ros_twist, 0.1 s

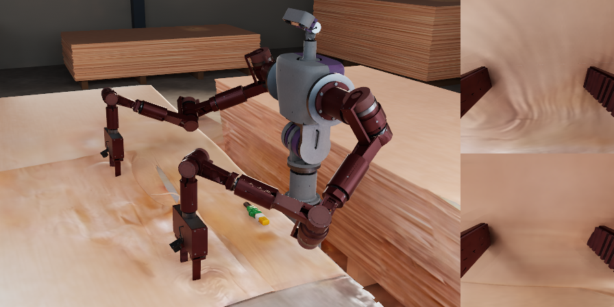R 639 -420 15, 2 -1 -100, 7 -100 1, 92. L 552 393 15, 1 -1 -100, 7 -100 1, 92. Camera 894 1679 837, -32 -88 -34, -94 34 0

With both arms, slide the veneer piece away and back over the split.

right_twist: {linear: {x: -0.045, y: -0.007, z: 0.003}, angular: {x: 0.00, y: 0.00, z: 0.00}}
right_gripper: {position: 0.092}
left_twist: {linear: {x: -0.027, y: 0.000, z: 0.003}, angular: {x: 0.00, y: 0.00, z: 0.00}}
left_gripper: {position: 0.092}
